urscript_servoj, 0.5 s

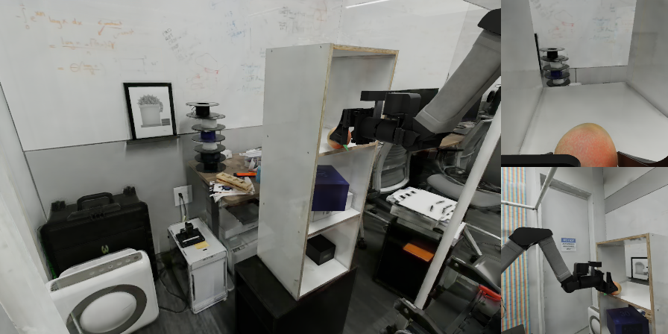R joints -8 132 66 61 0 0, 586 -86 42, 99 -14 -7, -14 -99 0, 74. Camera 88 553 239, 79 -48 -38, -51 -86 3
servoj([-0.1469, 2.3005, 1.1581, 1.0691, -0.0030, 0.0024])
rq_move(0)

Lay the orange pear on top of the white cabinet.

servoj([-0.1471, 2.3116, 1.1857, 1.0189, -0.0034, 0.0044])
